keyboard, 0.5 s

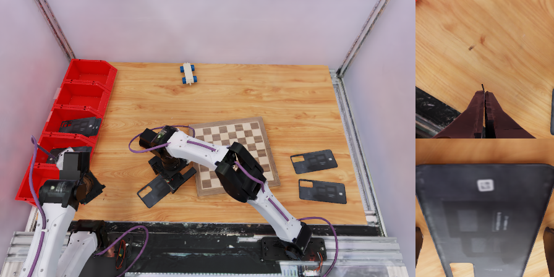R -134 979 380, 1 100 0, 67 -1 -74, 91. L -338 886 310, -20 87 45, 78 -13 61, 1. Camera 992, 1 87 49, 100 -1 0

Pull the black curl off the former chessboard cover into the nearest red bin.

R> r24 i1 j2 L> a59 r11 w10 k1 e4 j3 x1
